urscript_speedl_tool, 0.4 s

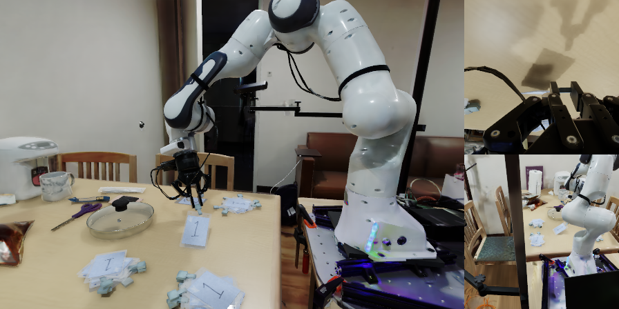R -112 332 707, 26 87 -42, 92 -9 39, 22. Camera 417, 0 23 97, 100 -1 0

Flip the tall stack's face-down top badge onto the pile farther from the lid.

speedl(in_tool([0.058, 0.001, 0.054, 0.06, 0.71, -0.04]), a=5)
rq_move(254)
